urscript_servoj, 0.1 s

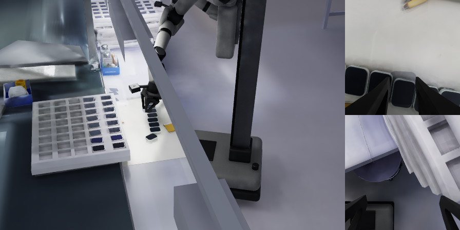R joints 18 29 26 -141 55 89 20, 433 -307 145, 50 -1 -86, 0 -100 2, 89. L joints -40 -19 107 -90 -99 26 -63, 332 530 58, 30 20 -93, 57 -82 0, 32. Torso joints 642. Base. Camera -115 2149 1079, 17 -83 -53, -98 -20 0
servoj([0.3165, 0.5125, 0.4488, -2.4594, 0.9542, 1.5590, 0.3418]) # right
rq_move(3) # right
servoj([-0.6973, -0.3280, 1.8736, -1.5664, -1.7290, 0.4542, -1.1011]) # left
rq_move(165) # left
set_torso([0.642])
set_base([0.000, 0.000, 0.0000])

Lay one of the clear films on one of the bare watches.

servoj([-0.6626, -0.3023, 1.8681, -1.5693, -1.7532, 0.3855, -1.1670]) # left
rq_move(175) # left
set_base([0.000, 0.000, 0.0004])
